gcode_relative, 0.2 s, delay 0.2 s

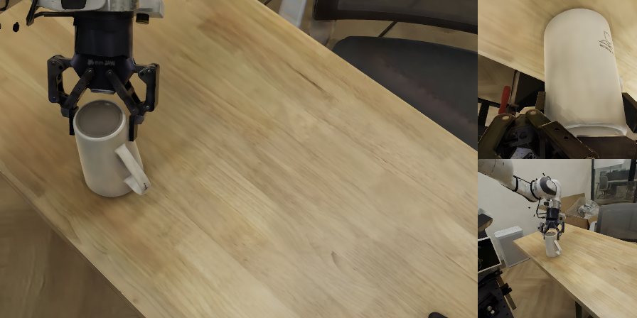R 487 283 95, -47 -35 -81, 60 -80 0, 72. Camera 196 -247 894, 40 39 -83, 69 -72 0

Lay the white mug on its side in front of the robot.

G91 G1 X0.3 Y0.1 Z1.6 A0.0 B0.0 C0.0 S32.1
